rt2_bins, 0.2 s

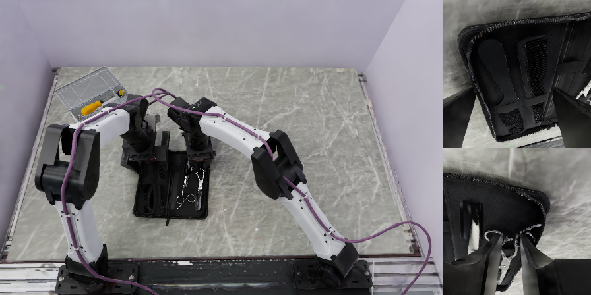R 327 45 19, 9 2 -100, 17 -99 -1, 21. L 319 192 24, 6 -24 -97, -6 -97 23, 88. Camera -167 25 960, 51 -4 -86, -2 -100 4

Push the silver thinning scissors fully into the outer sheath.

0 127 128 130 139 127 130 231 128 128 128 128 128 128 1
